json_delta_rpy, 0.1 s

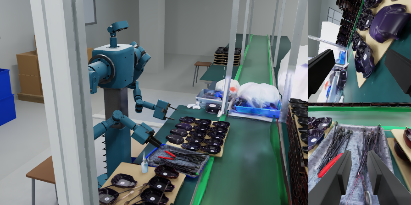R 376 -223 116, 86 1 -51, 1 -100 0, 22. L 314 343 75, 98 0 -21, -20 -38 -90, 72. Camera 850 -1618 913, -32 88 -34, 94 34 0

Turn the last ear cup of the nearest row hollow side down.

{"left": {"position": {"x": -0.3, "y": 9.9, "z": -4.2}, "rotation": {"roll": -11.7, "pitch": 0.3, "yaw": 3.2}}}
